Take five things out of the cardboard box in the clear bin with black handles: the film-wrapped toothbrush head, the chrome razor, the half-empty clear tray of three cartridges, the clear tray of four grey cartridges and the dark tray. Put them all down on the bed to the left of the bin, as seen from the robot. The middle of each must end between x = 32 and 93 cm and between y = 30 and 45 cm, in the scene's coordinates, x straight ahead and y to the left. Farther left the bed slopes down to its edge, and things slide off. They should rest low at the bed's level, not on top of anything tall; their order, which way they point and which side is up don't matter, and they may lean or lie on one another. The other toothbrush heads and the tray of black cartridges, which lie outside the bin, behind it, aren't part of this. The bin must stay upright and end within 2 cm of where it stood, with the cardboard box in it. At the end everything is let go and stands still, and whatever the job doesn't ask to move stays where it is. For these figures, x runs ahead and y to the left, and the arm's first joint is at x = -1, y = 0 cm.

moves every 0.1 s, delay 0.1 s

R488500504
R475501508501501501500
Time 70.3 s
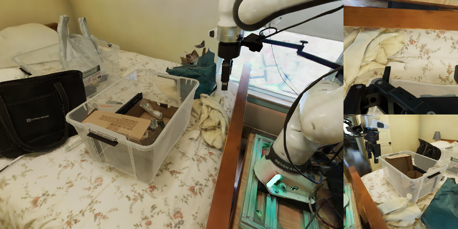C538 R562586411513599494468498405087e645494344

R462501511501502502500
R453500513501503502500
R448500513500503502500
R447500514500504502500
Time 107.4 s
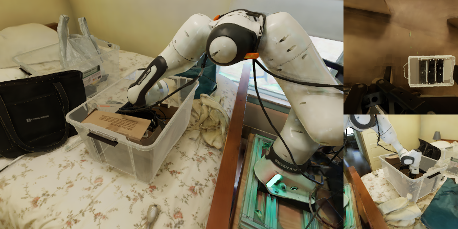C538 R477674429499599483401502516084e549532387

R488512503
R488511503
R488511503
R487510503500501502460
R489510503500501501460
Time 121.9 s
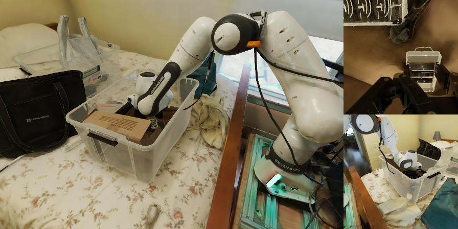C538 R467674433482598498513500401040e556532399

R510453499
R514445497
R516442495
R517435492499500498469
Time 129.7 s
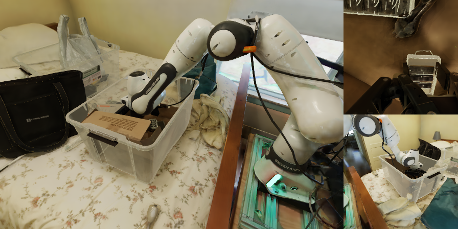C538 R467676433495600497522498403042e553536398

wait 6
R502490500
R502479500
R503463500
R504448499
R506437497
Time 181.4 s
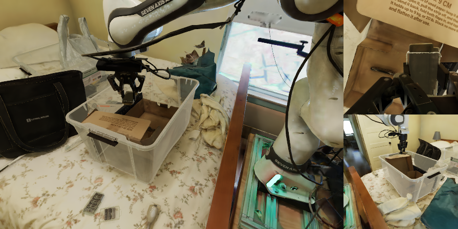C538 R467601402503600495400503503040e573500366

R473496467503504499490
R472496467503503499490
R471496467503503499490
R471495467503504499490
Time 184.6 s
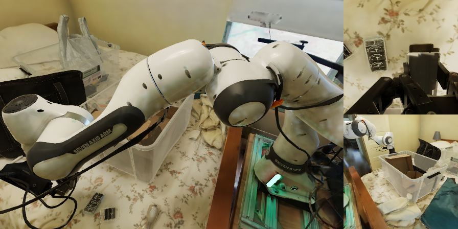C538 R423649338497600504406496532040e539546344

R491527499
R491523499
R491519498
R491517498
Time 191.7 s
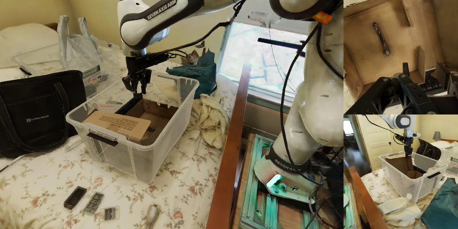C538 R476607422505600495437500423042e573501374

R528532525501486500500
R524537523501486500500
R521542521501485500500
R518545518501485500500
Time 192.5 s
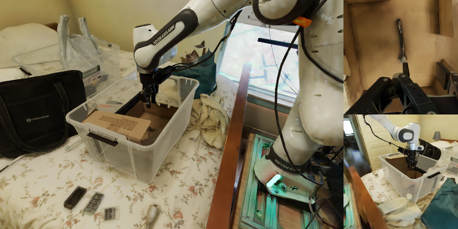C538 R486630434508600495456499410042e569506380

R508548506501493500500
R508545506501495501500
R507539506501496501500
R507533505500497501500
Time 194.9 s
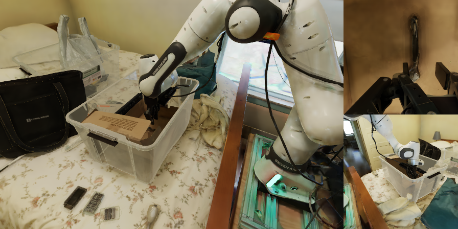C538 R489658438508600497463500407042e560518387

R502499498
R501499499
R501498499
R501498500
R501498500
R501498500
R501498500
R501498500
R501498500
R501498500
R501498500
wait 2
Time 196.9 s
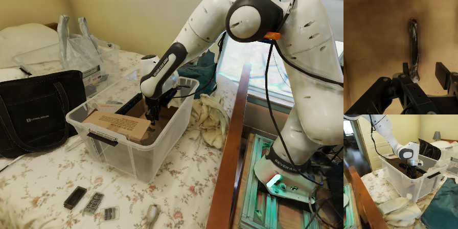C538 R491659437508600496463499407042e560518387

R498536501
R496529502
R494524502
R493520502
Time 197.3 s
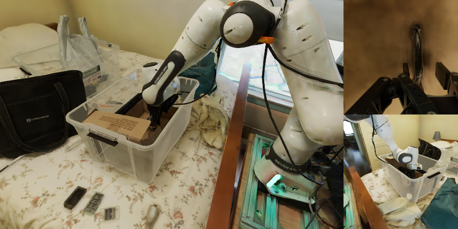C538 R493668436508600497462500408042e557521389

R492518502
R492518502
R492518502
R491519502
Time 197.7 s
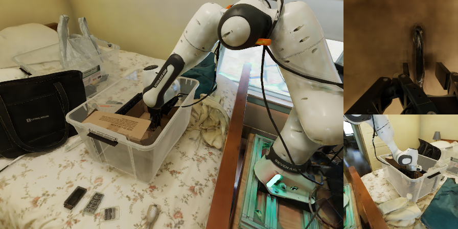C538 R493670436508600497462500408042e556523389

R491517503
R491516503
R491514503
R491512503
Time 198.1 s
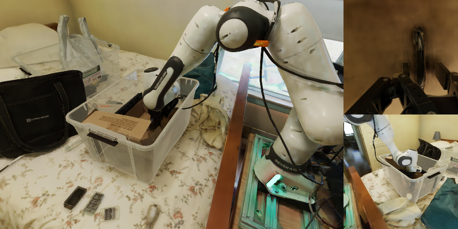C538 R494672436508600497462500408042e555524389

R490511503
R490510503
R490510503
R492509503500500500460
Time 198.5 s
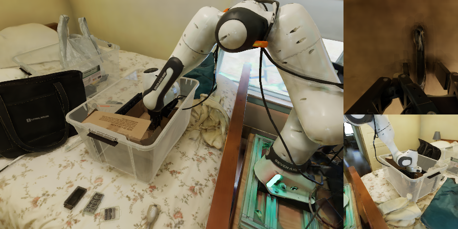C538 R493673436508600497462500408042e555525390

R495507502500500500460
R497504501500500500461
R499501500500500500472
R500501498500500500482
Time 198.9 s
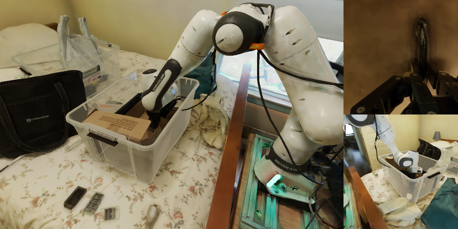C538 R491675437507600497462500408013e554527391

R501501497500500499492
R501501497500500499492
R501501497500500499492
R501501497
R501501497
R501501497
R501501498
R502501498
R502501498
R502501498
R502501498
R502501498
R502501498
R502501498
R502501498
R501490499
R501480499
R500463500
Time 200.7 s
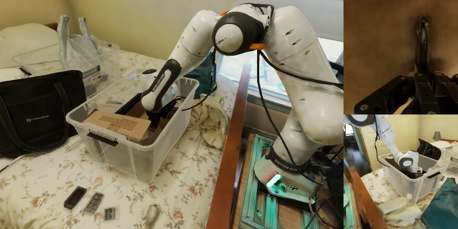C538 R491675437507600497462500407007e554527391

R499447501
R499433503
R501425504
R504418502
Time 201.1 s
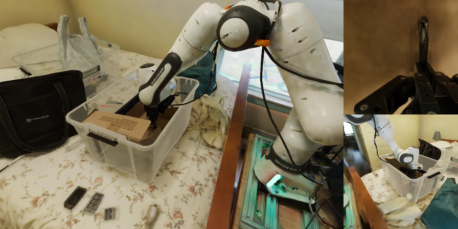C538 R488666436507600496463499407007e556522389

R506413500
R508409497
R511431498
R512430497502502498492
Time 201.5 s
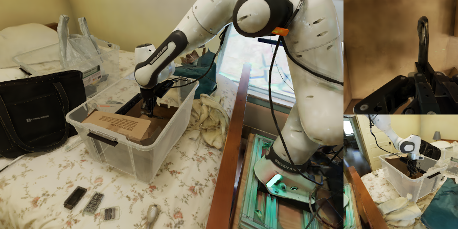C538 R485644435506600495463497407007e563513385

R513428497502507498492
R512419496503513498492
R509411492503517498492
R509431494503514498492
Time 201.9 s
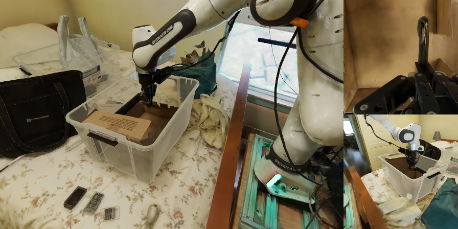C538 R484626433506600493457497410007e570505380

R508431491503515498492
R508438482503516498492
R506437473503517498492
R505445466503518498492
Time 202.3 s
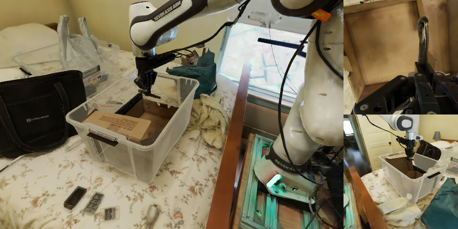C538 R483606426506600492443497418007e577499375

R506453464503519498492
R507465463503520498492
R508474463503520499492
R509482461503519499492
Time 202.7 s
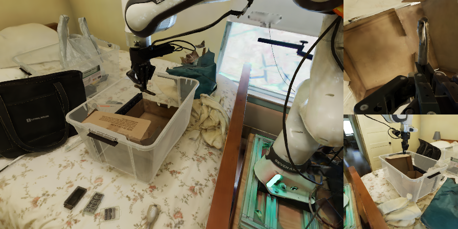C538 R480596412505600492429498430007e581496370

R511486459502517499492
R511489458502516499492
R510490458502515500492
R509491458502515500492
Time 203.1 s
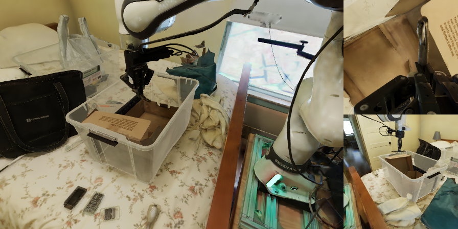C538 R479595400506599492420499439007e584494367

R508491458502514501492
R507491458502514502492
R506491459502514502492
R505491459502515503492
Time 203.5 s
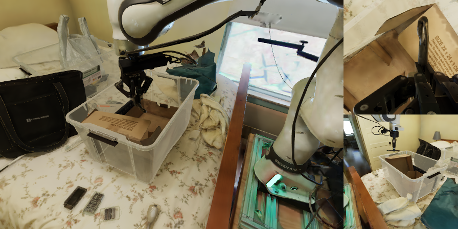C538 R478594385506599491414501449007e586493363

R504491459502515503492
R504492459501515503492
R504492459501515503492
R504492459501515503492
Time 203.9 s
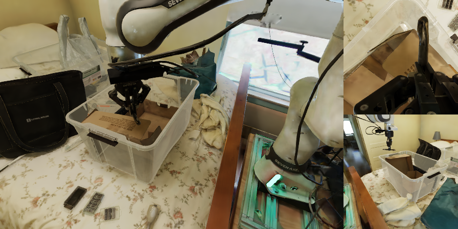C538 R477594369505600492408502461007e587492360

R503492459501515502492
R503491459500515502492
R502491459500515503492
R501492459500515503492
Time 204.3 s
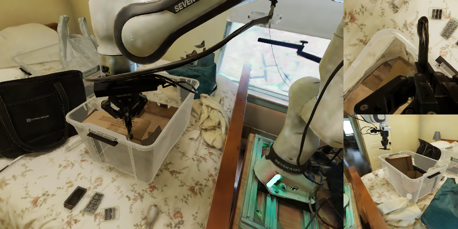C538 R476594356505600492404502471007e588492357

R501492460500515503492
R501495460500517503492
R500498460500518502492
R500505462501520502492
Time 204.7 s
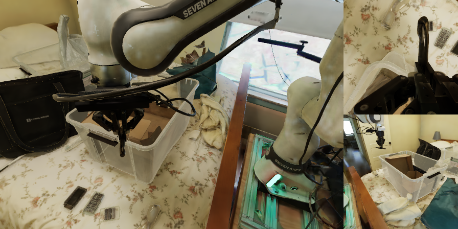C538 R475594341503600492401502484007e588492355

R498510463501522502492
R497519467500520502492
R496526471500518502492
R496533479501516502492
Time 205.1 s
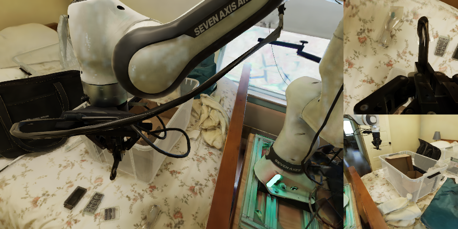C538 R475598328501600491400501502007e586493352

R497537484501516502492
R497540491501515502492
R497541495501515502492
R498542501501514502492
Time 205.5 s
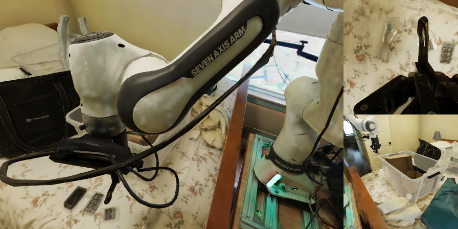C538 R474611320500600491401502516007e581496350

R498542504501514502492
R498542506501514502492
R498542507501514502492
R498542507502513502492
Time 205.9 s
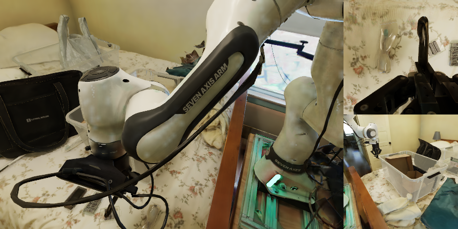C538 R474625319500600491404502528007e574499349

R498542507502511502492
R498542507502508502492
R497542508502505502492
R497542508501503503492
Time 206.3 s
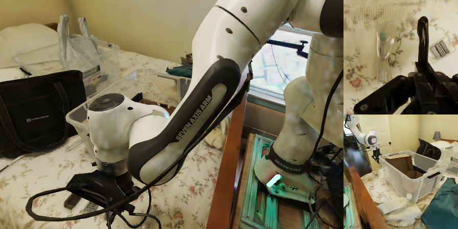C538 R475640319499600491407502536007e567504347

R496542508501502503492
R496542508501502503492
R496540507501502502492
R495527506
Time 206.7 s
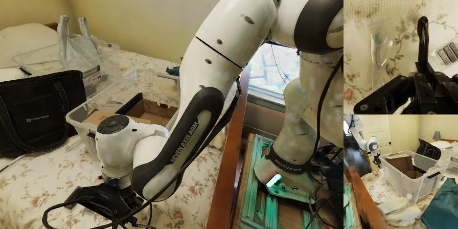C538 R476655319499600491407502538007e560511346

R493522506
R490518505501501503492
R490516505501501503492
R491514505501500503492
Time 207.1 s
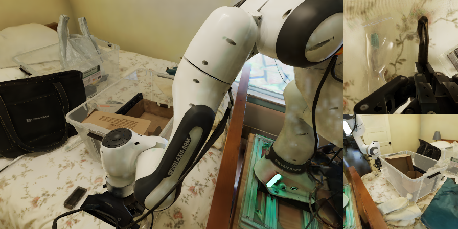C538 R476664320499600492408502538007e555516345

R491511505
R491508505
R491506506
R491504506
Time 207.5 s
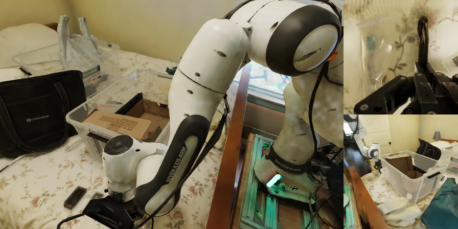C538 R476670319499600492408502538007e552520345

R491504506
R491503506
R492503506
R492500506
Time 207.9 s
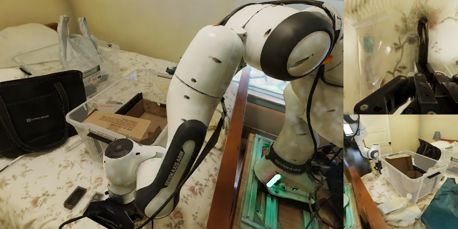C538 R476673319499600492408502539007e551521344

R492497506
R492495506501500502527
R492495506501500502527
R493496505501500502526
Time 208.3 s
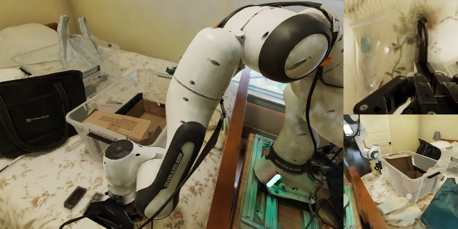C538 R475673320498600492408502539013e550522344

R496497503501500501516
R499498502500500501506
R501498500
R501498500
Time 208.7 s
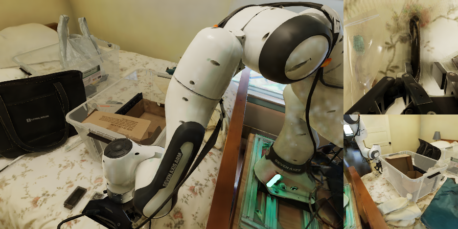C538 R473673321496600493408500539034e550522344

R502499500
R502499500
R502499500
R502499500
R502499500
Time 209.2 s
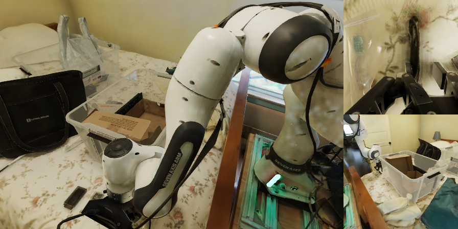C538 R473673321496600492408500539034e550522344

R502499500
R502499500
R502499500
R502498500
R502498500
R501498500
R501498500
R501498500
R501498500
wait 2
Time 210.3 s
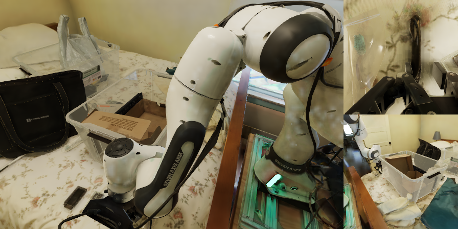C538 R474672321496600492408500539034e551522344

hold
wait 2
R499485500
R499469500
R500446500500500499522
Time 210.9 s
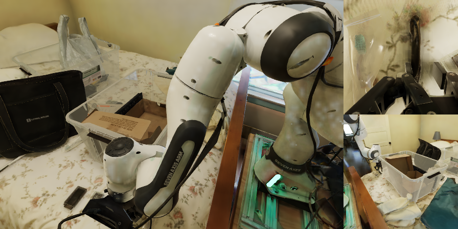C538 R474671321496600492408499539034e552520344

R504430500501499498522
R506422501501500498539
R508421502501500498529
R509436504501500498529
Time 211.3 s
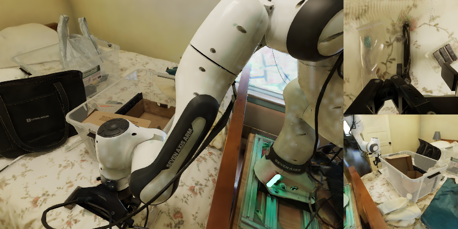C538 R472653320495600492407499538062e560511345

R509451505501501498519
R508473505501501498510
R507489505501502498500
R505499504501502498500
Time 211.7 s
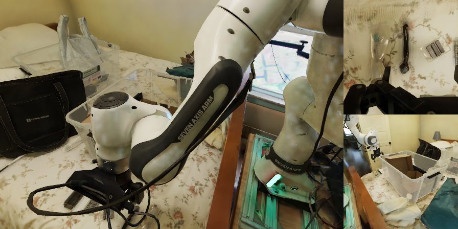C538 R473637320495599491407498537087e569503347

R503503504501502497500
R501502503501502498500
R500501503
R499501502
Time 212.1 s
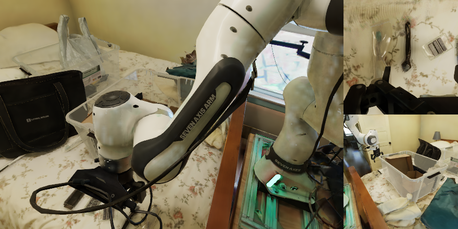C538 R474637321496600492407499538087e570502347

hold
R498500498
R497500497
R497500497
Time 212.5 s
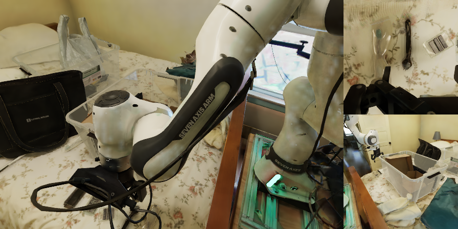C538 R475637321497600492408500539087e570502347

R497500498
R498501499
R498502500
R499502501
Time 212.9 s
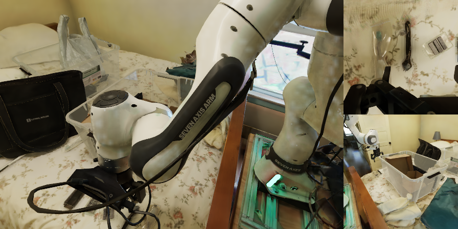C538 R474637321497600492408500539087e570502347

R499502501
R499502501
R499502500
hold
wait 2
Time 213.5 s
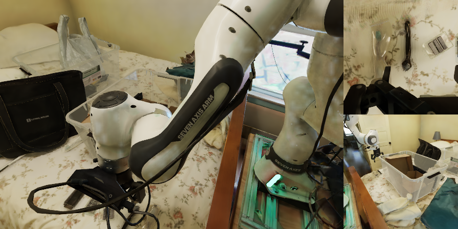C538 R474637321497600492408500539087e569503346

hold
hold
hold
hold
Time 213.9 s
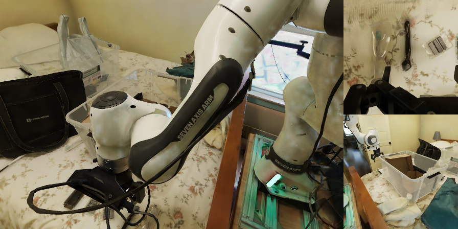C538 R474637321497600492408500539087e569503346

hold
hold
hold
hold
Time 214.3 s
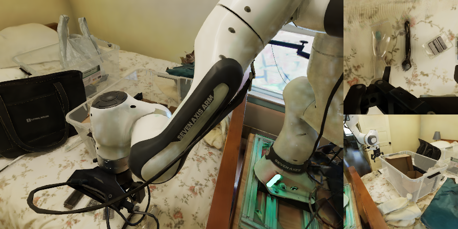C538 R474637321497600492408500539087e569503346

hold
hold
hold
hold
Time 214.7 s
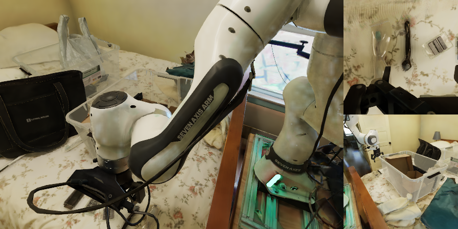C538 R474637321497600492408500539087e569503346

done
